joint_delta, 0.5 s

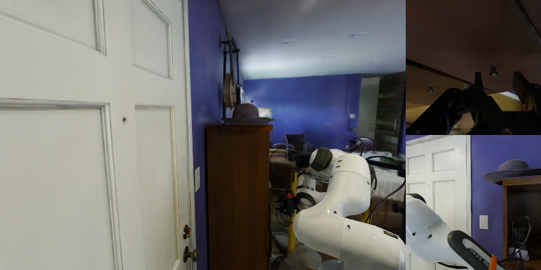R joints -101 54 26 -92 83 145 -18, 723 265 -566, 36 82 -45, 61 16 77, 42. Camera -623 96 101, 87 47 -13, 47 -88 -3

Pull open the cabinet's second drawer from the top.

R575611477663449508578495
